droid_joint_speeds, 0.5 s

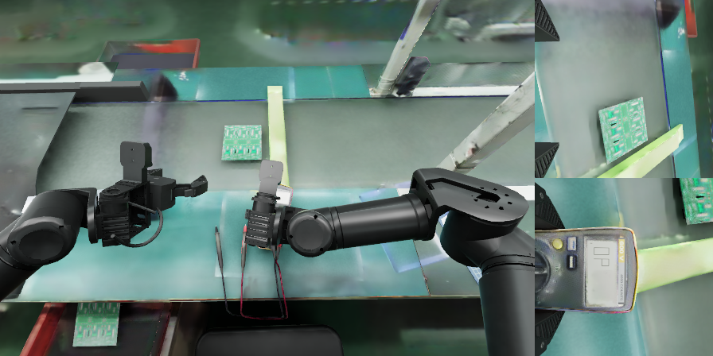R joints -80 -27 103 -115 -139 -18 -84, 418 -15 34, 36 -7 -93, -19 -98 0, 86. L joints -34 70 -32 -128 108 42 52, 501 217 137, 69 -14 -71, -19 -98 1, 107. Camera 158 4 717, 50 -1 -87, -2 -100 0

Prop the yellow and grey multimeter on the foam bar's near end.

[0.00, 0.00, 0.00, 0.00, 0.00, 0.00, 0.00, 0.00, 0.00, 0.00, 0.00, 0.00, 0.00, 0.00, 0.00, 0.00]
